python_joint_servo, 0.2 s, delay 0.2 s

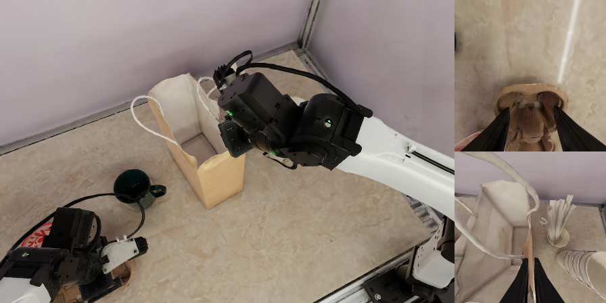R joints 38 109 114 -55 19 24, 421 -135 270, 68 11 -72, 14 -99 -3, 11. L joints -28 107 76 -55 7 59, 304 215 51, 0 -14 -99, -100 -6 1, 66. Camera 153 -1 762, 39 -18 -90, -42 -91 0
right.servo_j([0.669, 1.898, 1.987, -0.962, 0.340, 0.422])
right.gripper.move(0.011)
left.servo_j([-0.486, 1.870, 1.325, -0.954, 0.122, 1.022])
left.gripper.move(0.066)

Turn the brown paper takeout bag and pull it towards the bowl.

right.servo_j([0.673, 1.893, 1.982, -0.967, 0.347, 0.421])
right.gripper.move(0.000)
left.servo_j([-0.487, 1.874, 1.303, -0.944, 0.111, 1.021])
left.gripper.move(0.060)
